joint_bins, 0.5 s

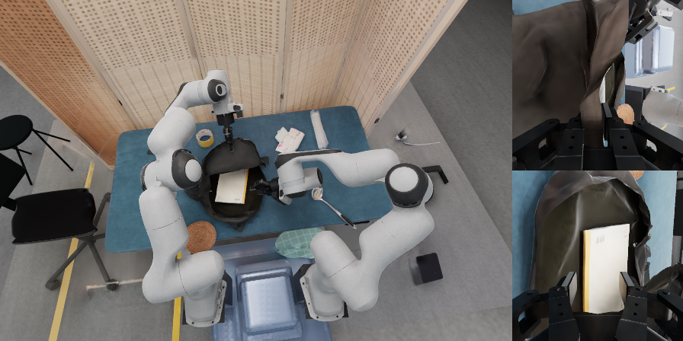R joints 119 -53 -99 -151 68 182 81, 396 10 91, 13 78 -62, 10 61 79, 45. L joints 16 50 -40 -64 9 67 19, 555 118 228, -68 -11 -73, -73 -3 68, 9. Camera -115 6 1225, 48 0 -88, -4 -100 -2

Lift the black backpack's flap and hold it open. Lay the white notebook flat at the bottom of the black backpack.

113 134 149 123 127 118 133 134 128 128 128 128 128 128 128 1
